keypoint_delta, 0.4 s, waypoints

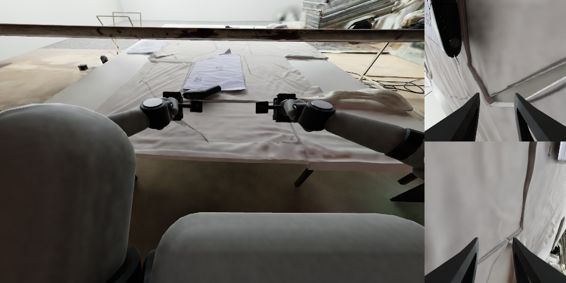R 269 356 524, 0 66 75, 1 -75 66, 36. L -142 354 527, 0 66 75, 0 75 -66, 36. Base. Camera 409, 1 72 70, 100 -1 0

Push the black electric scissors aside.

R500500500501503497501497503 L500500500500500501500499500 B520496500
